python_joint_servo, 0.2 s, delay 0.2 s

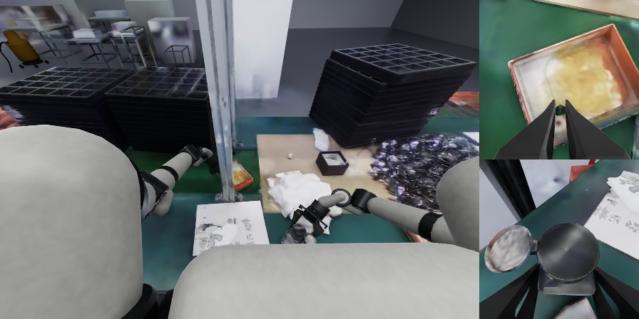R joints -10 57 -40 -93 3 -38 -82, 283 -139 51, -54 62 -57, 76 65 -1, 58. L joints -30 17 -27 -53 -15 3 -61, 596 122 30, 12 -56 -82, -98 -21 0, 12. Torso joints 709. Base. Camera 65 60 650, 70 0 -72, -1 -100 -1
right.servo_j([-0.170, 0.999, -0.696, -1.615, 0.058, -0.669, -1.437])
right.gripper.move(0.058)
left.servo_j([-0.522, 0.301, -0.469, -0.922, -0.258, 0.060, -1.063])
left.gripper.move(0.012)
torso.move(0.709)
base.move(0.000, 0.000, 0.000)

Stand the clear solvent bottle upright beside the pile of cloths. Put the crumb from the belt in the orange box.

right.servo_j([-0.212, 0.976, -0.729, -1.578, 0.059, -0.673, -1.425])
right.gripper.move(0.054)
left.servo_j([-0.522, 0.301, -0.469, -0.923, -0.257, 0.060, -1.063])
left.gripper.move(0.007)
